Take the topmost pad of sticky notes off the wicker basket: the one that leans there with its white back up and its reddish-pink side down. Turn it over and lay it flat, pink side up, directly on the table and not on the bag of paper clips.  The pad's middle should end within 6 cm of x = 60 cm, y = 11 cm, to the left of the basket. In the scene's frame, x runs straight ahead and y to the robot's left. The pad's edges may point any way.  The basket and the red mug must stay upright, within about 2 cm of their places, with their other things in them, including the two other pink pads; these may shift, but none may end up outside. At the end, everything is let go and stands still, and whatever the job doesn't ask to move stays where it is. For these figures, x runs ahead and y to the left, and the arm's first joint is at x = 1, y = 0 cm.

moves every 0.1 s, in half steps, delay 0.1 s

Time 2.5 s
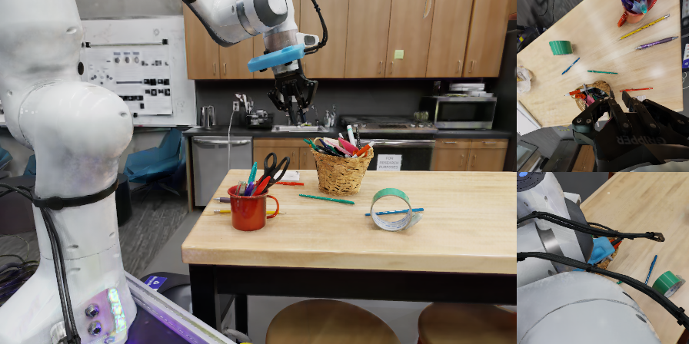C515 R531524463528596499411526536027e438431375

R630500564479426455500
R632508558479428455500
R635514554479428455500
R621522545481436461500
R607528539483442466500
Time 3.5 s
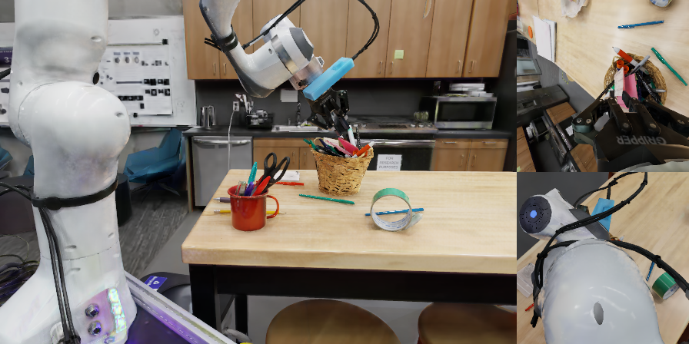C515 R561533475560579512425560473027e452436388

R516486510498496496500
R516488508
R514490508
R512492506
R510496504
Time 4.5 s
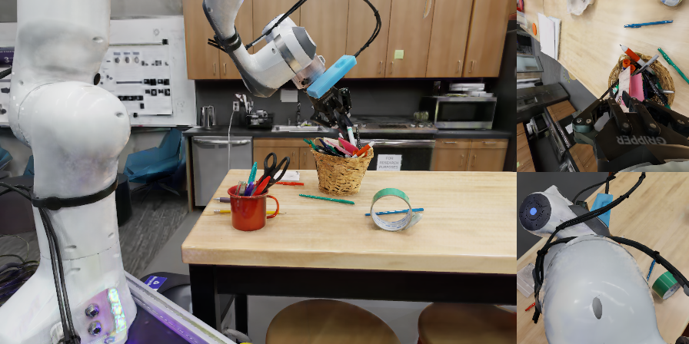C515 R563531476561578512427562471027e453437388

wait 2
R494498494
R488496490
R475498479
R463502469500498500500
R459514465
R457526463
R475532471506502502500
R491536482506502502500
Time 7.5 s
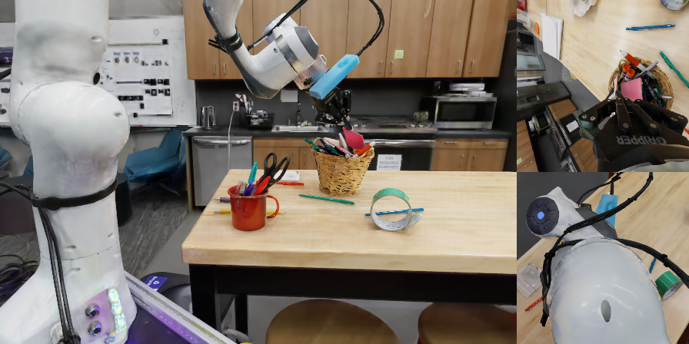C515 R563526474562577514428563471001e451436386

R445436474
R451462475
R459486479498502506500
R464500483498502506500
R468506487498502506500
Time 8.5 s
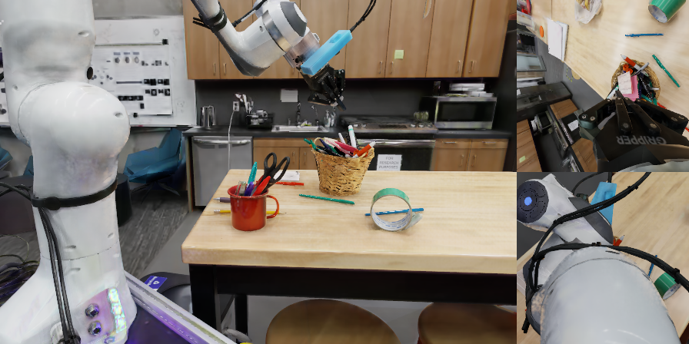C515 R557517472561578514427562471001e445432380

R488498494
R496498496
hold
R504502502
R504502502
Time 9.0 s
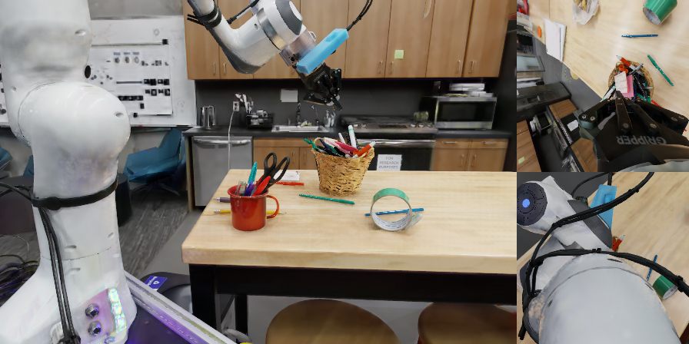C515 R555517470561578513427562471001e443432378

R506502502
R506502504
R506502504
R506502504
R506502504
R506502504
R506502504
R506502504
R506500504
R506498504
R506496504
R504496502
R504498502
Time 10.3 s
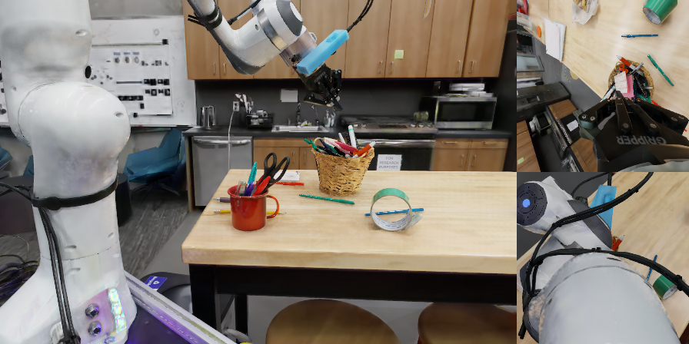C515 R556517471561578513427562471001e443432379

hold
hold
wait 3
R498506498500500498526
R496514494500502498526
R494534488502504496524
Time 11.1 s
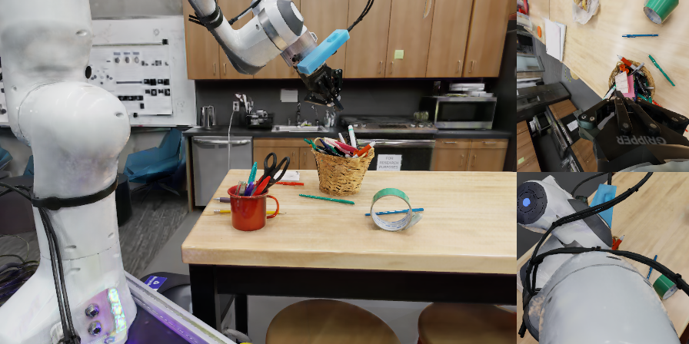C515 R556517471561578513427562471012e444432379

R491554482504508494515
R494570482504510492506
R500580482506510494500
R504566488508508494500
R506548494508506496500
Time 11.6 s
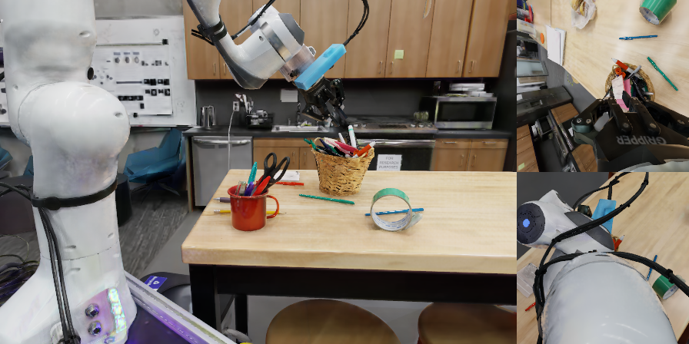C515 R557528468565576509428565475027e446433381

R502526498506504498500
R498512500
R496500502
R496498502
R496498502
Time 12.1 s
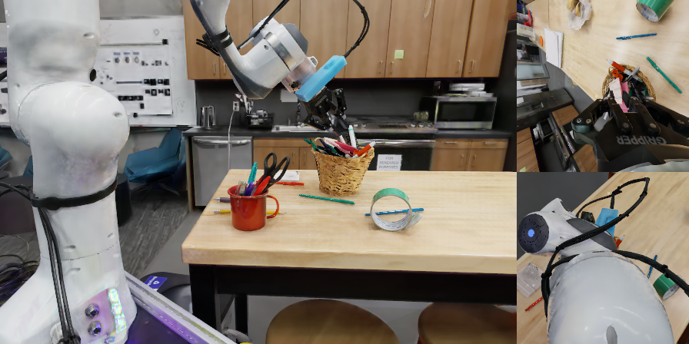C515 R558531468565576509428565476027e449434383

R496498502
R496498502
hold
R496500498
R496502496
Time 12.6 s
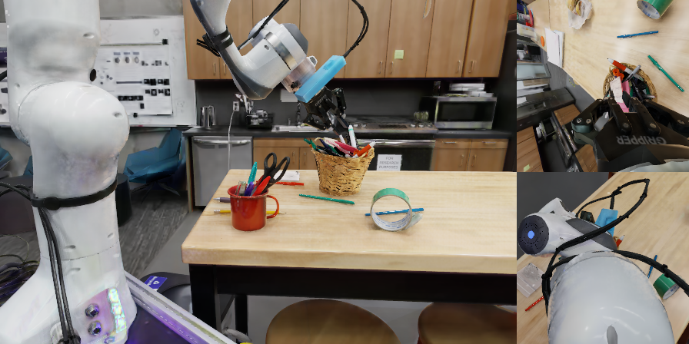C515 R558531469566575510428566478027e449434383

R496502496
R494502496
R494502496
R496500498
R496498498
R498498498
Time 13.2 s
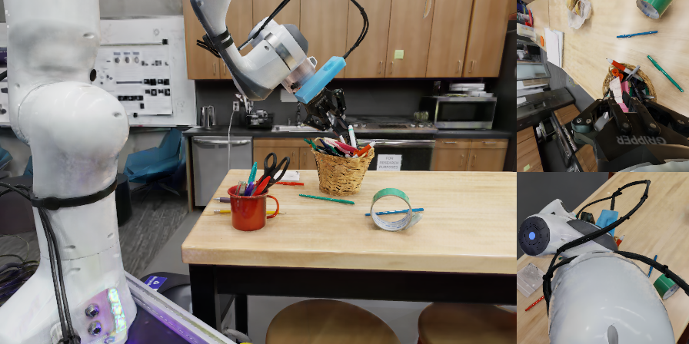C515 R558531468566575510428566478027e448434383

R498496498
R498496498
R498496498
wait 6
R502506496
R502512492
R506522484
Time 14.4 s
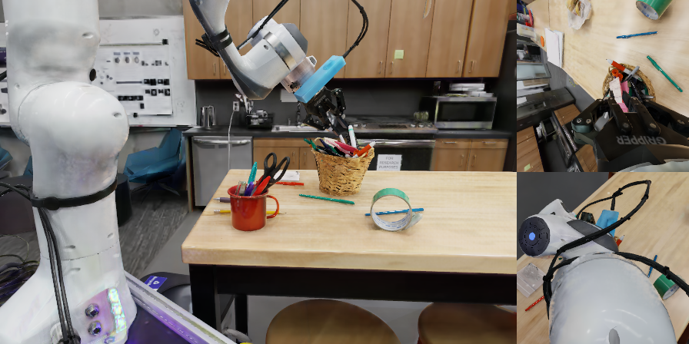C515 R558531467565575510428566478027e448434382

R509530478
R515536476
R521538479
R526536489
R530532501
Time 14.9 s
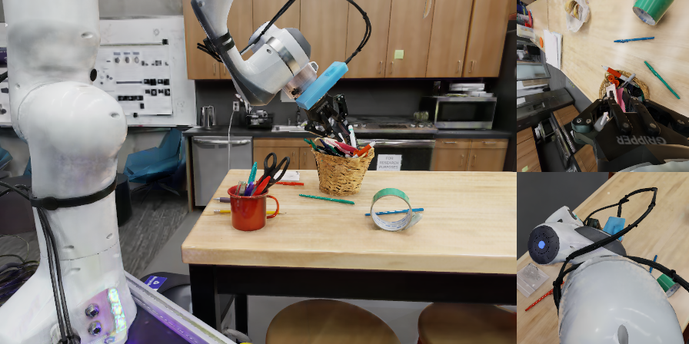C515 R559536463566575510428566477027e449434382

R530528511
R529524519
R533518523
R535514527
R537514529
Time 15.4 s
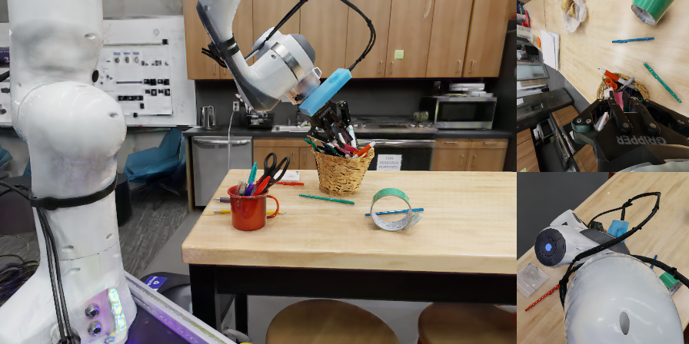C515 R560539462565575510428565477027e451435384

R539512531
R539512533
R539510535
R537510537
R535510539
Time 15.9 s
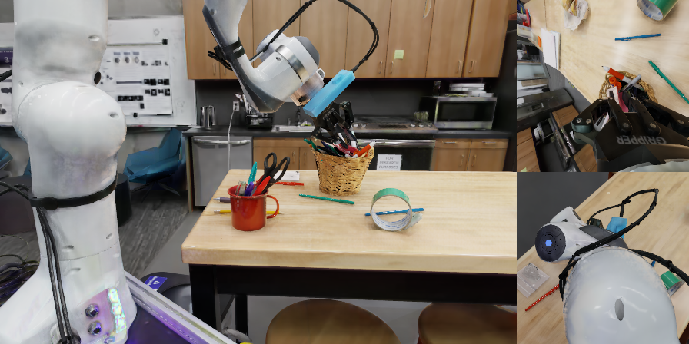C515 R563539465565575510428566477027e454436386

R529510533
R523510529
R519510525
R517508522
R515508522
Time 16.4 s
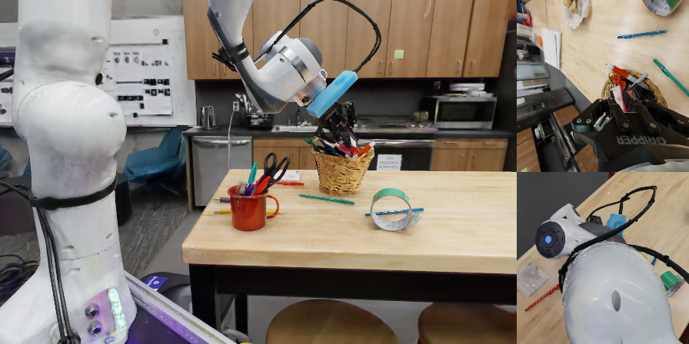C515 R565539467566575510428566478027e455437388

R513508520
R510508514
R506504508
R504500500
R502496496
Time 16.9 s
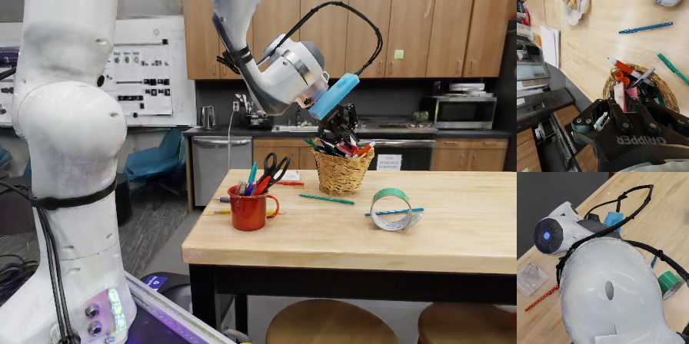C515 R567541470565575511428566478027e457439390

R500496494
R498496494
R496498496
R496498496
R496498496
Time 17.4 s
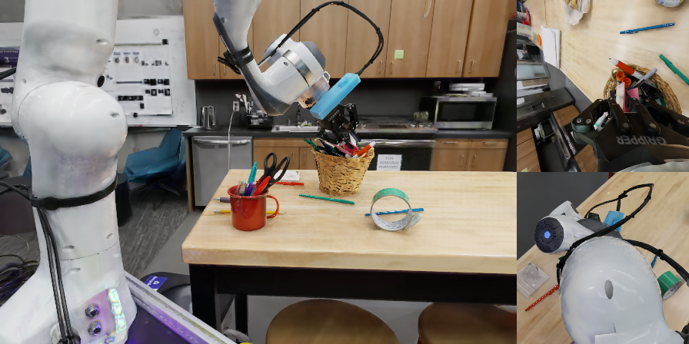C515 R567541470566575510428566478027e457439390

R496498496
R496498496
R496498496
R496498496
R496498496
R496498496
R496498496
R496500496
R496500496
R496500496
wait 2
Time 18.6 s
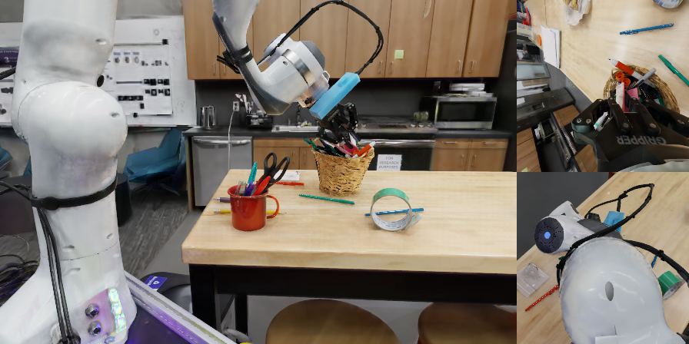C515 R567540469565575510428566478027e457439389

hold
hold
hold
R500502500500500500473
R498504500500500500473
R498504500500500500477
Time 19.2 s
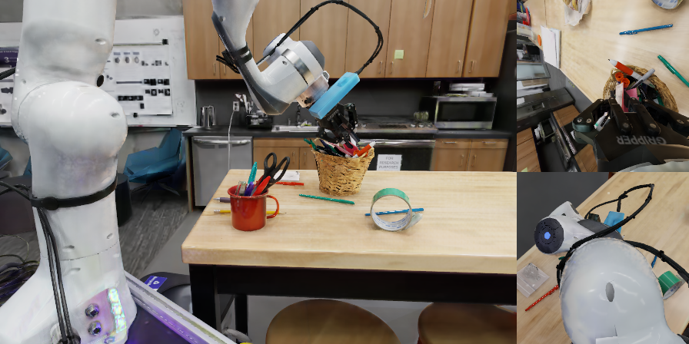C515 R567541469565575510428566478015e457438389

R498504500500500500486
R498502502500500500495
hold
R496494502
R492486500
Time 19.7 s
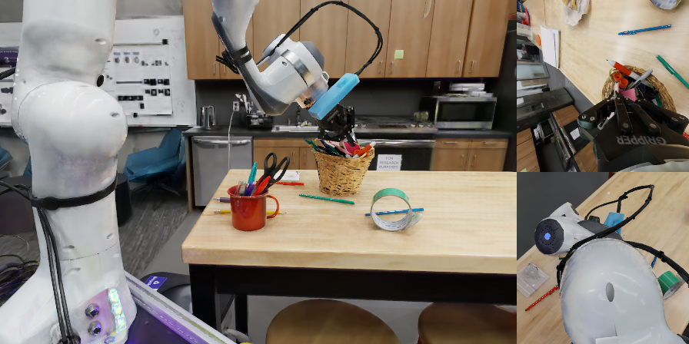C515 R566541469565575510428566477002e456438389

R482466498
R472450495
R458424493
R450406489
R448404485
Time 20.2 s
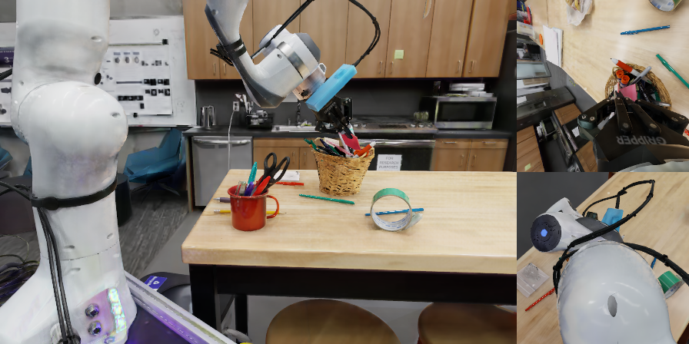C515 R563532470566575512428566478002e452436385

R452410483
R462436483
R472458485
R482482490
R490498492
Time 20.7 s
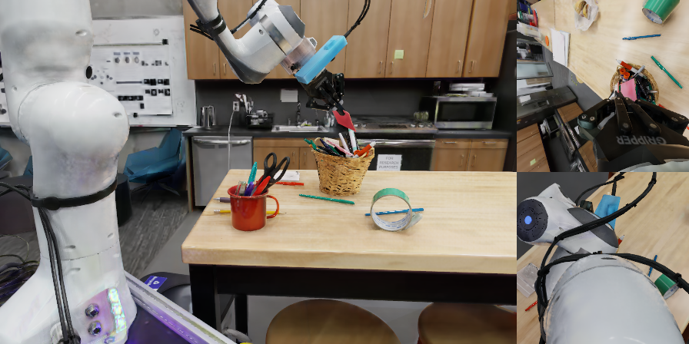C515 R557519468566574512429567478002e444432379

R494504496
R496504498
R496502498
hold
hold
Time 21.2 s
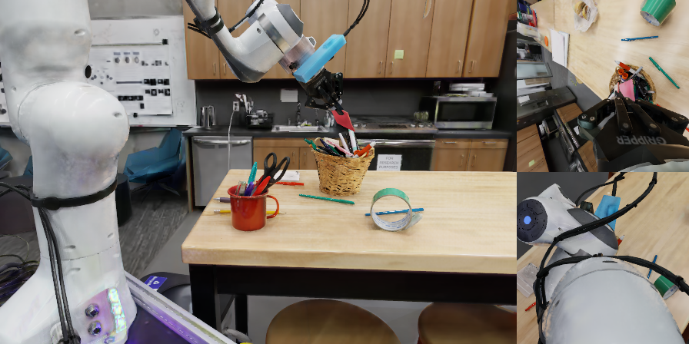C515 R557519467565575511428566478002e443432378

hold
R502496500
R504496500
R506496500
R506498500
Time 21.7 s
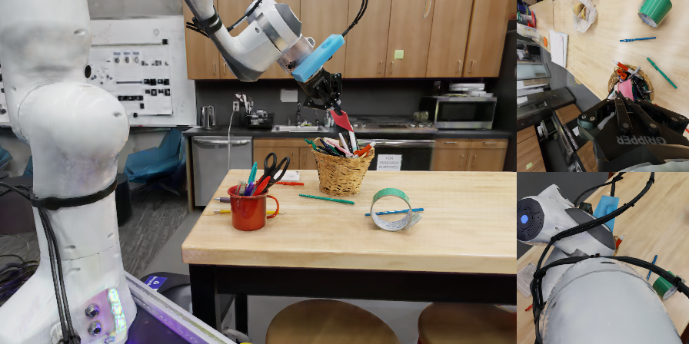C515 R556519467565575510428566478002e443432378

R506498502
R506498502
R506498502
R504500502
hold
hold
R502504502
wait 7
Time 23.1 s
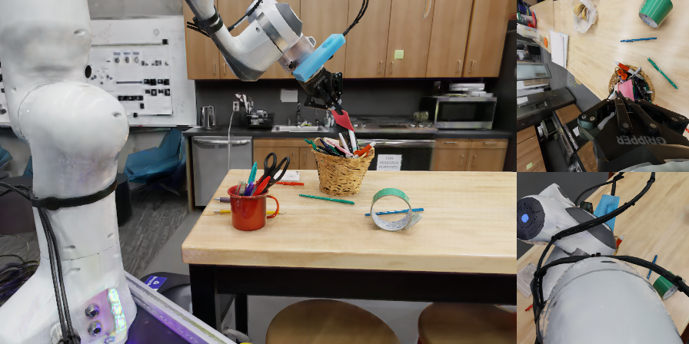C515 R557519467565575510428566477002e443432378

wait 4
R490492500502502502498
R482486500504504504498
R454474505512510514498
R428462506515518522498
R396458513523528535498
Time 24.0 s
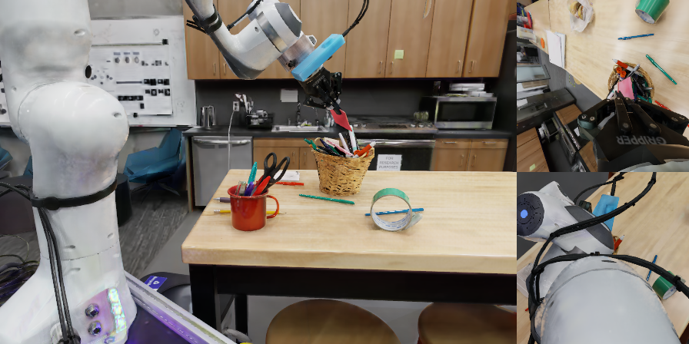C515 R554518469561578511423562484002e442432377

R373460521529536545498
R365472526534542555498
R369484528536546559498
R381498529536550561498
R393506529536552561498
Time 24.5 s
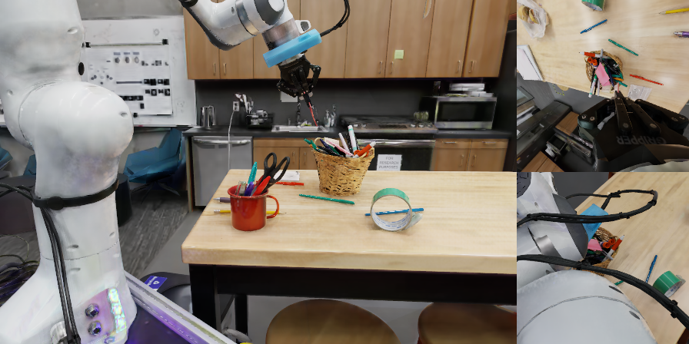C515 R531514476535592517407533517002e437430374

R401516531534556563498
R407518531534558563498
R413522532532560563498
R417528534532560563498
R421540532530562563498
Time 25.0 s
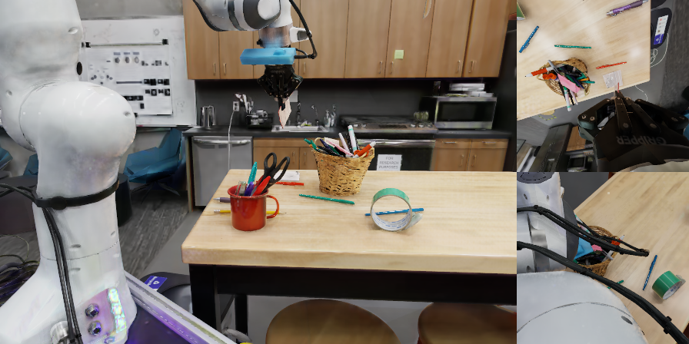C515 R514517485505594533414487550002e436430373

R423548530528564563498
R429556530526566561498
R435558532526568559498
R439566532522572557498
R443572530520574557498
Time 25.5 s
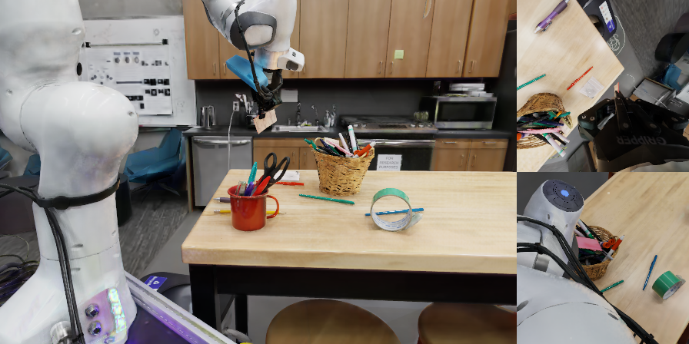C515 R499525494484583553451447569002e437431376

R447584529517576554498
R451592529513578554498
R457606527507578552498
R461616525503576550498
R473620519499566544498
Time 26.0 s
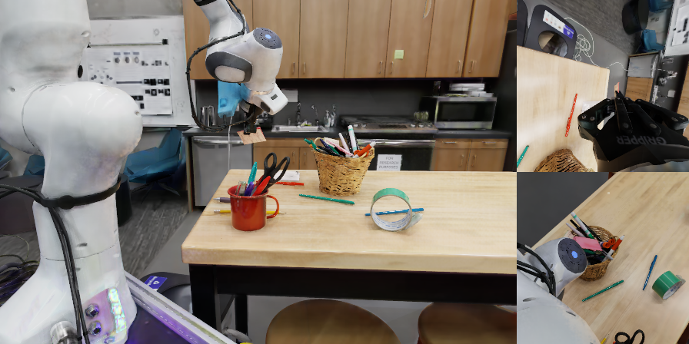C515 R488540503483569570507430571002e439432383

R484620514497556536498
R500606506495540522498
R510590504496530514498
R518570502496520504498
R518558498494512500498
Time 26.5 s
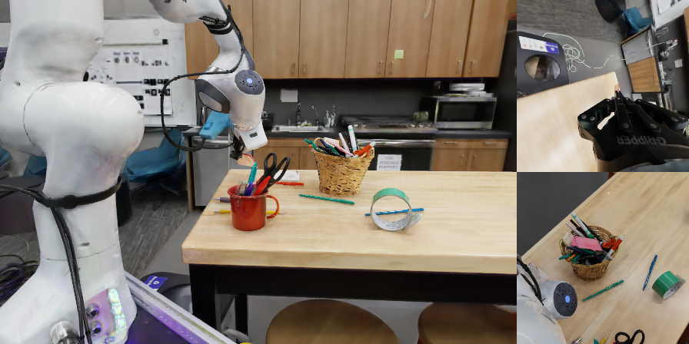C515 R484559507487566574537433565002e443437394

R516546494494508498498
R514538492494506496498
R512526490494506496498
R510518488494504496498
R510514486494504496522
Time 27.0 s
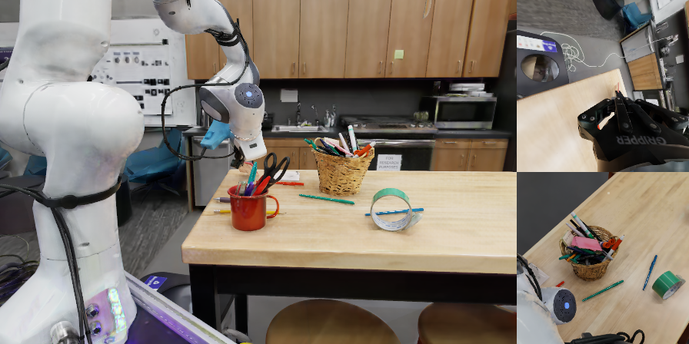C515 R485563508488566574538434565002e445439398

R510512486494504496522
R508518482494504496520
R507524480494506498511
R501530474494504498500
R497534466494504498500
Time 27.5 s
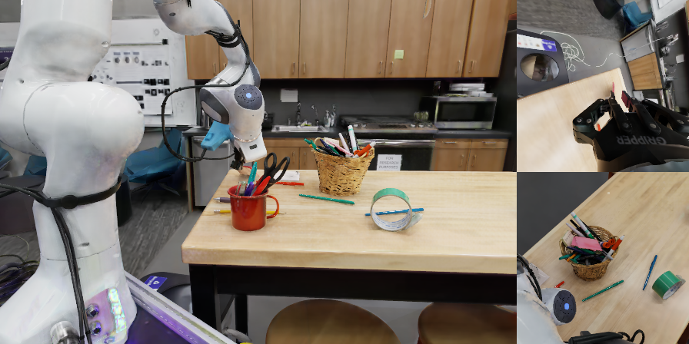C515 R485564507489566574538434564025e445439399

R489530458494502498500
R483526448494502498500
R478512441
R476500437
R472472431498502498540
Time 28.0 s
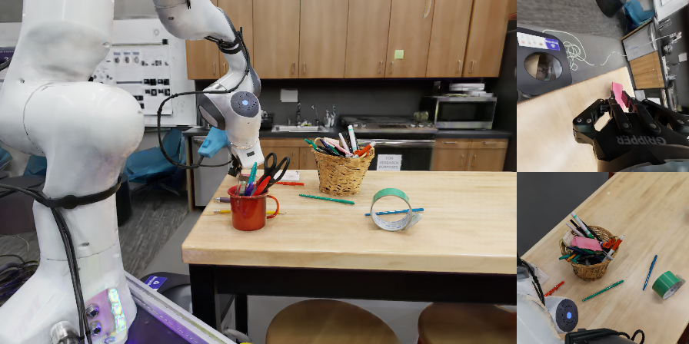C515 R482569503489567573538435565026e444438397

R470446427498502498540
R468410427498502498540
R468382427498502498540
R472372435498502500540
R474374439498504500536
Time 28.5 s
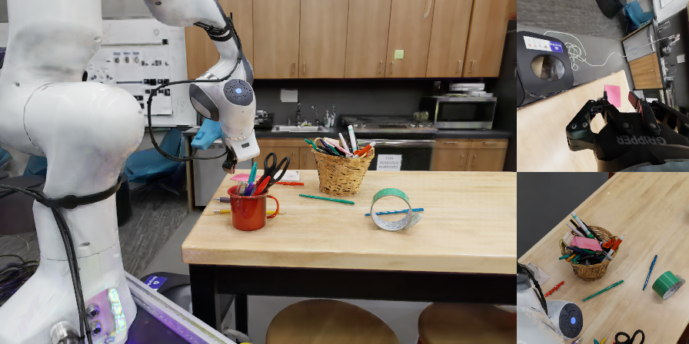C515 R480557498490567574537433565062e440434388

R478404445496504502527
R479434449494504502518
R483468456494504502509
R489492460494504502500
R491504464494504502500
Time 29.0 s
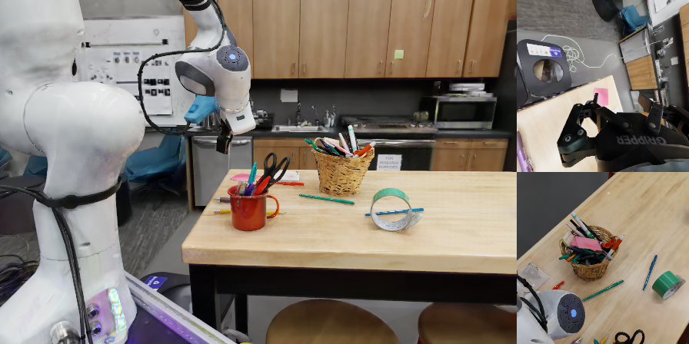C515 R478542495490566575537433564089e434430375

R493508468494504502500
R495506470494504502500
R495504472494504502500
R495500476
R496496482
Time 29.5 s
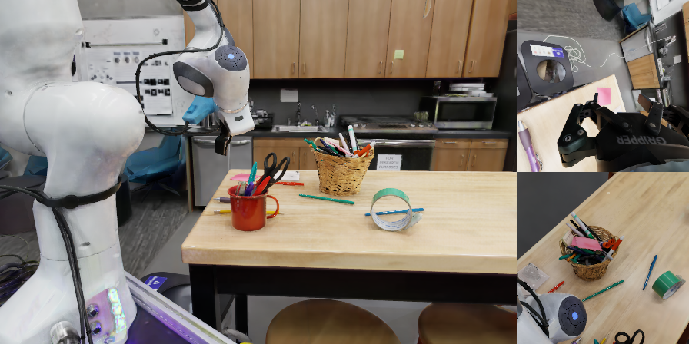C515 R477544492490567573538435565089e433430374

R498494490
R500496494
hold
R504502502
R502504504
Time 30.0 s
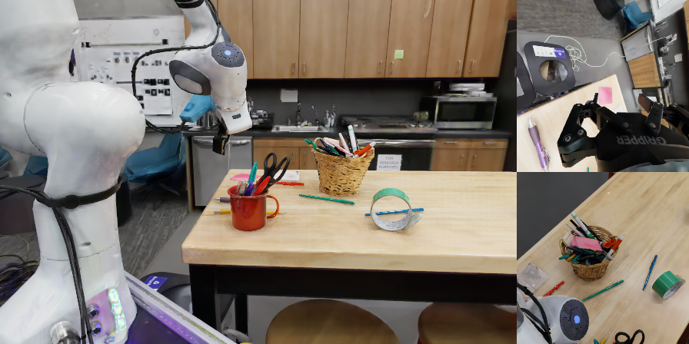C515 R477543490491568573539435565089e432430371

R502504504
R502504504
R502504504
R502504504
R502504504
R502504504
R502504504
R502504504
R502502506
R502500506
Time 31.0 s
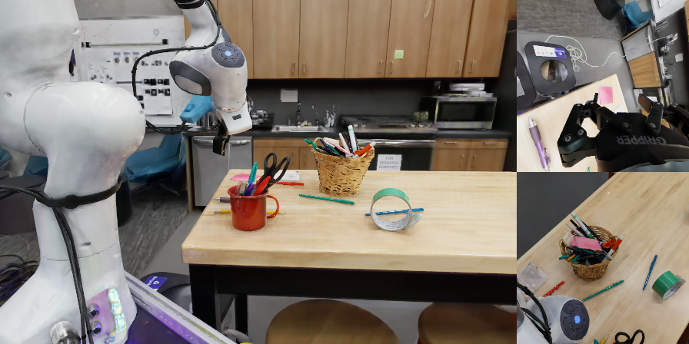C515 R477544490490568573539435566089e432430372

R502498506
R502496506
R502498504
hold
hold
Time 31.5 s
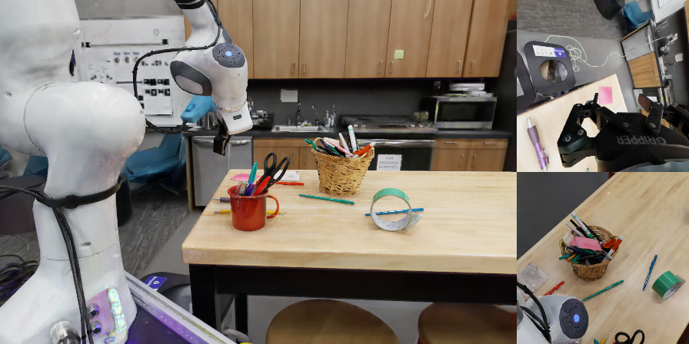C515 R477543491491568573539435565089e432430372

hold
hold
R500500508498500498460
R498500516496500498460
R497504530488502498460
R497508540480504497460
